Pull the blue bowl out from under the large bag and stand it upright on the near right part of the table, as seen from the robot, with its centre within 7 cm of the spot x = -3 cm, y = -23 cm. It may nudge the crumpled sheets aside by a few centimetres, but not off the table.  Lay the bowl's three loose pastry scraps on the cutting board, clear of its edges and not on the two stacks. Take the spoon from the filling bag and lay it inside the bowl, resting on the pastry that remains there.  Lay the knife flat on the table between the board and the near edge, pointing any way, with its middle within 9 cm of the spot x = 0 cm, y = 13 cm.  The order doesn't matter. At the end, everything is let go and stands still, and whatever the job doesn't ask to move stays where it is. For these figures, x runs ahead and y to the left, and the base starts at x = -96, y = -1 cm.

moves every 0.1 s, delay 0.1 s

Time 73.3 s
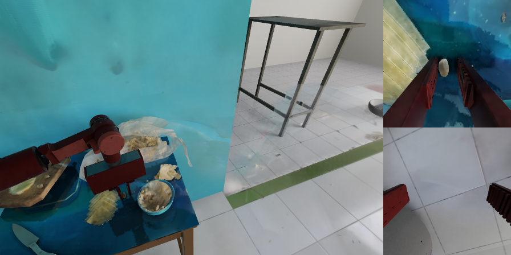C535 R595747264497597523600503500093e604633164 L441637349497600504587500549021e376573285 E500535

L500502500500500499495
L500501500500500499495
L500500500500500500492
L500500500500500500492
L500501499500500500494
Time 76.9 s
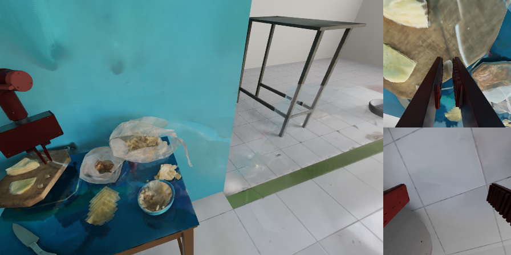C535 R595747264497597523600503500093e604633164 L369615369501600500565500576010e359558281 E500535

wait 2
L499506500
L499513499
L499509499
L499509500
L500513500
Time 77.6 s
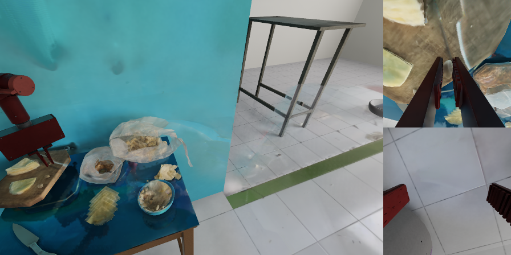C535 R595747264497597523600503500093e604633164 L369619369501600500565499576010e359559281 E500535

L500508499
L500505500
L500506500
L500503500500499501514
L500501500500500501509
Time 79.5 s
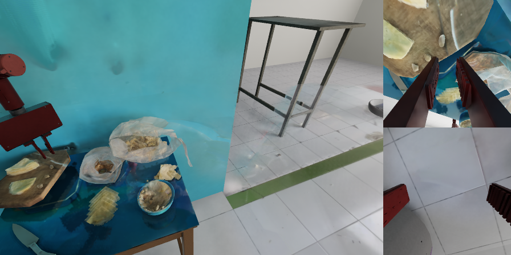C535 R595747264497597523600503500093e604633164 L374607369509600497556498583019e364554284 E500535

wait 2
L513505502499498498500e507501504
L544516507497492492500e521506510
L576525510494486487500e535511515
L592529508492484485500e542513516
L586525504491485486500e538513512
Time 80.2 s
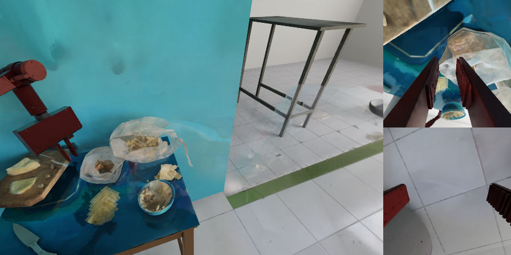C535 R595747264497597523600503500093e604633164 L402616372527596492539497592019e373556288 E500535

L557516500493490491500e527509507
L523507499497496496500e509504502
L505502500
hold
hold
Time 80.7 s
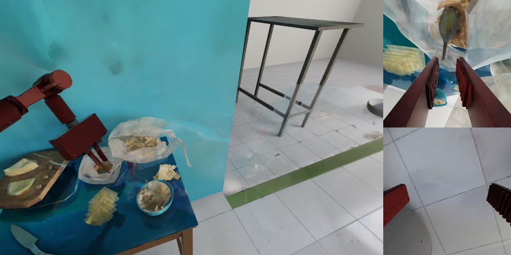C535 R595747264497597523600503500093e604633164 L416621372536593489530500595019e382560291 E500535

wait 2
L500506499500502500500
L501512497500504500500
L502513497500504500500
L501511498500503500500
L502511498
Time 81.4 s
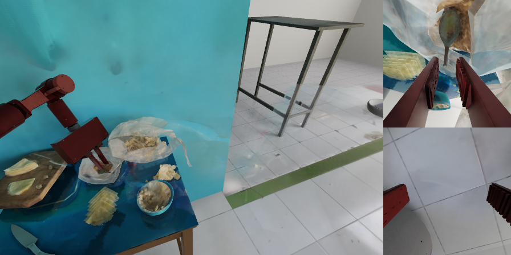C535 R595747264497597523600503500093e604633164 L417625371536593487535499594019e383561291 E500535

L503513497
L503512497
L503510498
L503509499
L502507499
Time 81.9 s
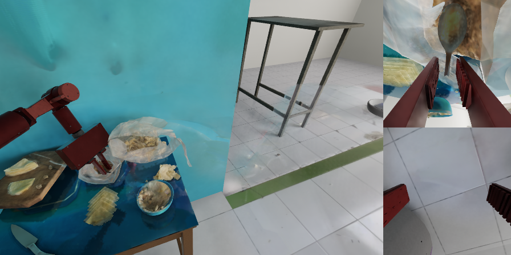C535 R595747264497597523600503500093e604633164 L418631370536593487535499593019e383564290 E500535

L502505499
L501503499500500500495
L500501500500500500495
L500501500500500500495
L500501499500500500495
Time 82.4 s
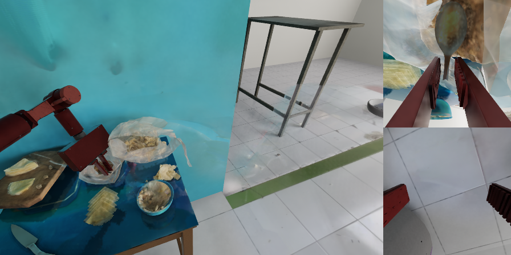C535 R595747264497597523600503500093e604633164 L419632370536593488535499594013e382565290 E500535

L499500500500500500495
L500500500500500500495
L501501499500500500495
L499501500500500500495
L499500500500500500495
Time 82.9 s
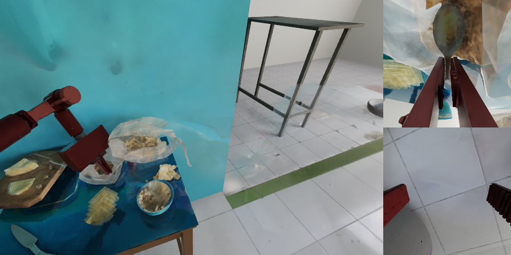C535 R595747264497597523600503500093e604633164 L419632370536592488536499593006e382565290 E500535

L500500500500500500495
L500500500500500500495
L500500500500500500508
hold
L497494501
L495487502
L491475503
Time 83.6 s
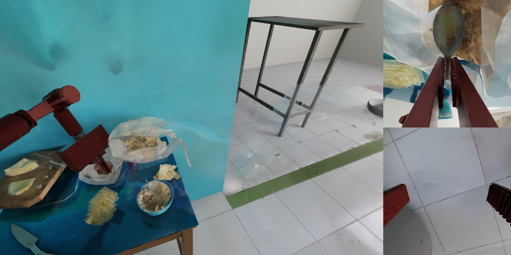C535 R595747264497597523600503500093e604633164 L418630370536593487535499593006e381564289 E500535

L487465505
L495460489502508503500
L504458471505515505500
L509462462506518505500
L510467459506517505500
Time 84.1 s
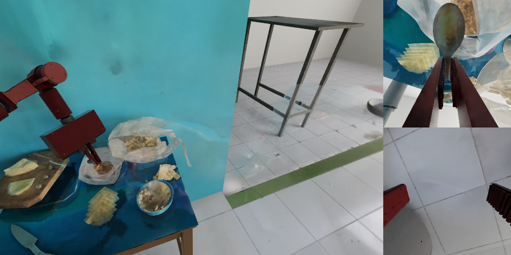C535 R595747264497597523600503500093e604633164 L417609360528595487552497585006e372558288 E500535

L517468461506517505500
L522468464506517506500
L513482480503510503500
L503496496
hold
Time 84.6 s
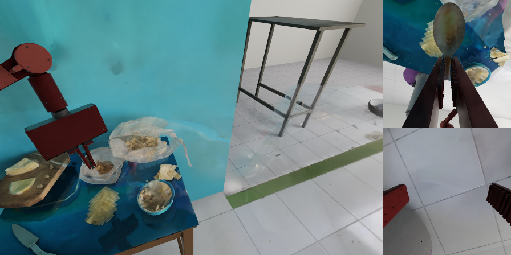C535 R595747264497597523600503500093e604633164 L424598346518598489570495571006e369557286 E500535

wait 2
L529513499503508503500e516501507
L594542489509526510500e553504521
L639561470513541513500e581506526
L615550463510535509500e570505517
L550522480504515504500e532502506
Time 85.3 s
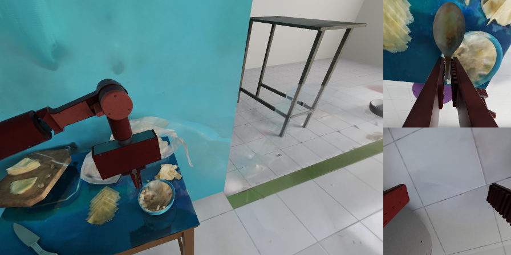C535 R595747263497597524600503499093e604633164 L470618336501600499595499532006e386559292 E500535

L509503496
hold
hold
hold
hold
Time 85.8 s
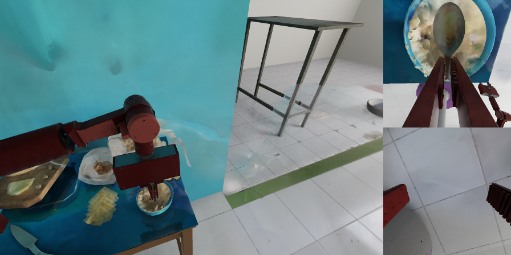C535 R595747264497597523600503500093e604633164 L471619335500600500595500530006e392559293 E500535

L499506500
L499513501
L499512501
L499512501
L499514501
L499510500
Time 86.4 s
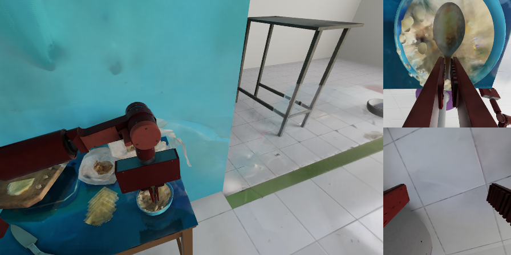C535 R595747264497597523600503500093e604633164 L471625336500600500595500530006e392562292 E500535

L499506500
L500505500
L500503500500499500514
L499501500500499500509
hold
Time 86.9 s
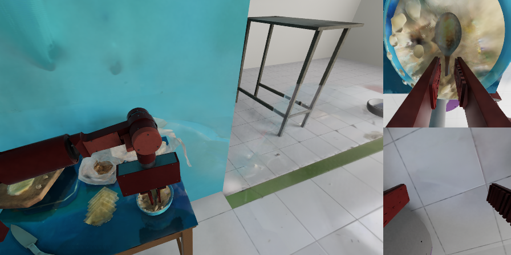C535 R595747264497597523600503500093e604633164 L471627336500600500595500531016e392563292 E500535

hold
hold
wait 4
L500490499
L500480499
L496465497
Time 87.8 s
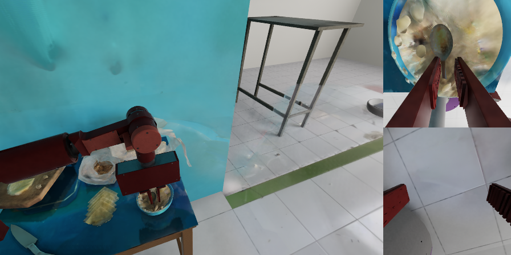C535 R595747264497597523600503500093e604633164 L470623336500600500595500531015e391560292 E500535

L493452493
L488450486
L484453482
L490474489
L497493498
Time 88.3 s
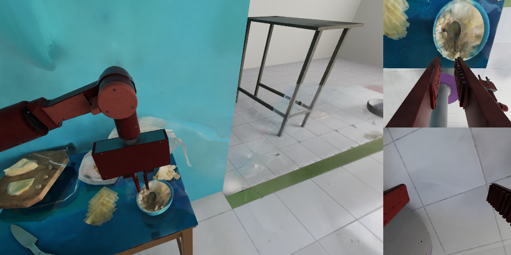C535 R595747264497597523600503500093e604633164 L465601330500600501595500531015e388552293 E500535

hold
hold
hold
hold
hold
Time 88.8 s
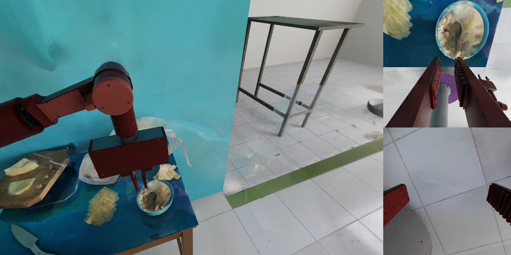C535 R595747264497597523600503500093e604633164 L465601330500600501595500531015e387551293 E500535

hold
hold
hold
hold
hold
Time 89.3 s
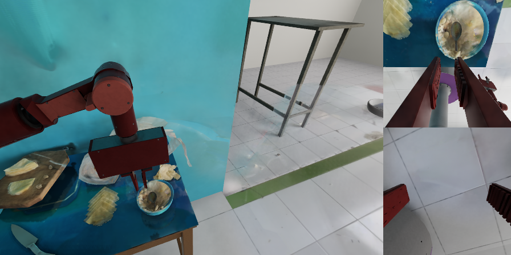C535 R595747264497597523600503500093e604633164 L465601330500600501595500531015e387551293 E500535

hold
hold
hold
hold
hold
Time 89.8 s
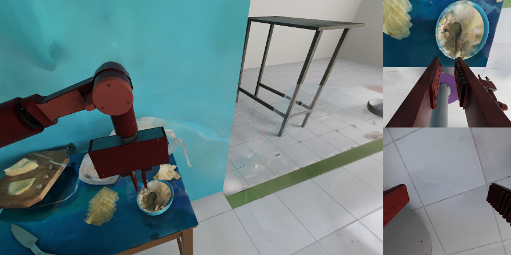C535 R595747264497597523600503500093e604633164 L465601330500600501595500531015e387551293 E500535

done
